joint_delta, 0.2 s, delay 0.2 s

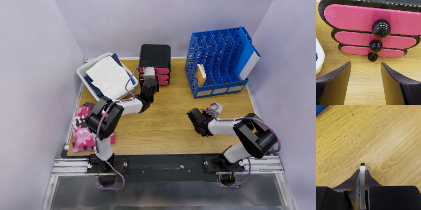R joints 37 85 25 -4 57 61, 263 -258 25, 69 -52 -51, -61 -79 -1, 9. L joints -36 107 57 30 -33 -16, 454 80 127, 96 -3 -28, -1 -100 7, 52. Camera -170 42 962, 49 0 -87, -1 -100 0

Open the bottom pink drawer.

R500512504504478495492 L489612480672495532505
